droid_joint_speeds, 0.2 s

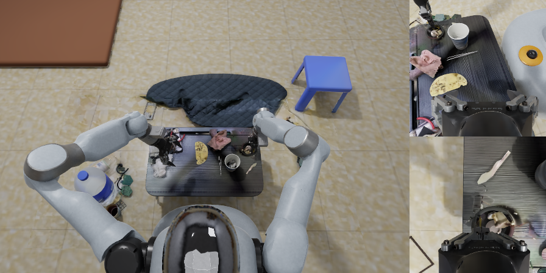R joints 26 68 -119 58 -26 42 -14, 563 -264 269, 0 0 -100, -1 100 0, 2. L joints 137 43 -77 -93 -50 3 53, 438 128 447, -12 -49 -86, -97 25 0, 96. Camera -16 -11 1585, 44 1 -90, 1 -100 -1

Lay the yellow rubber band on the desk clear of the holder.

[0.00, 0.01, 0.00, -0.01, -0.03, 0.02, 0.03, 1.00, 0.00, 0.00, 0.00, 0.00, 0.00, 0.00, 0.00, 0.05]
